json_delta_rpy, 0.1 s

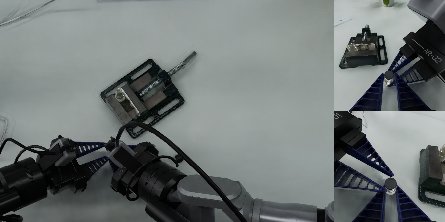R 373 135 14, 53 64 -56, 76 -64 -1, 20. L 370 143 47, 40 -83 -38, -90 -44 4, 25. Camera 189 20 1012, 26 -1 -96, -5 -100 0

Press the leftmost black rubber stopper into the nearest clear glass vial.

{"right": {"grip": 0.12}, "left": {"position": {"x": -0.2, "y": -0.6, "z": -0.5}, "grip": 0.21}}
